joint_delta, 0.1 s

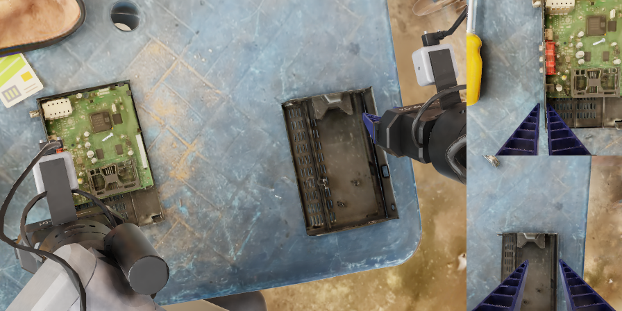R joints 16 -25 2 -133 -20 81 -79, 260 -283 96, 43 3 -90, 5 -100 -1, 46. L joints 8 27 -44 -123 -9 80 36, 197 146 19, 35 3 -94, 8 -100 0, 12. Camera 187 174 867, 6 -29 -95, -18 -94 28

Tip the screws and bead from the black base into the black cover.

R515494494499494518503494 L498496499502495505501488
